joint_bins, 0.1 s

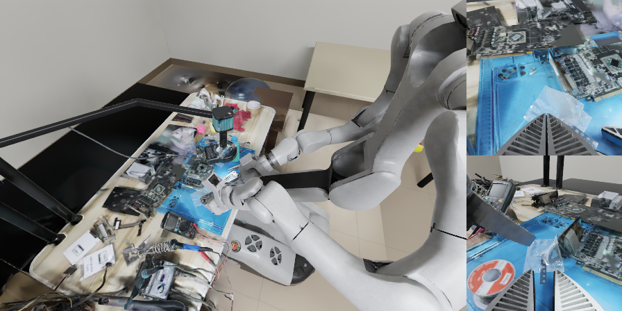R joints -94 -1 -35 -98 -6 -26 5, 497 170 21, 69 56 -46, 62 -78 -1, 24. L joints 91 48 9 -118 -61 53 20, 537 237 35, 64 -18 -75, -26 -97 1, 0. Camera 288 576 748, 23 -63 -74, -94 -34 0

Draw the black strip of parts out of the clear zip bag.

129 129 128 130 128 129 128 53 127 128 130 130 129 127 127 0
